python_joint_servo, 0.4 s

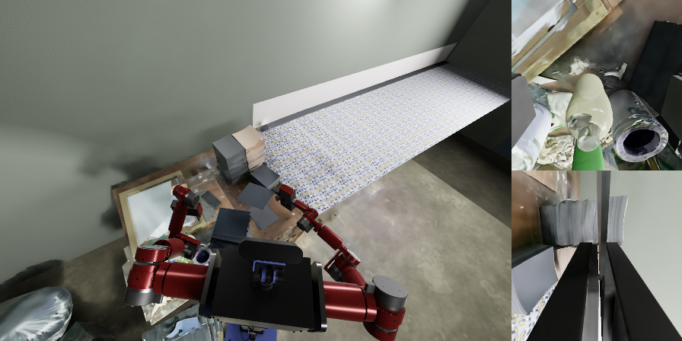R joints 141 -92 31 63 41 -18 90, 584 -39 337, 61 76 -23, 14 18 97, 1. L joints -114 -90 105 -116 -12 138 -22, 377 431 268, 0 -3 -100, -1 -100 3, 78. Camera -125 34 1370, 63 4 -77, 11 -99 3
right.servo_j([2.466, -1.600, 0.536, 1.095, 0.716, -0.314, 1.570])
right.gripper.move(0.001)
left.servo_j([-1.981, -1.565, 1.837, -2.027, -0.208, 2.406, -0.391])
left.gripper.move(0.078)

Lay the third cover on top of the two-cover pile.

right.servo_j([2.401, -1.710, 0.607, 0.909, 0.316, -0.345, 1.836])
right.gripper.move(0.000)
left.gripper.move(0.077)
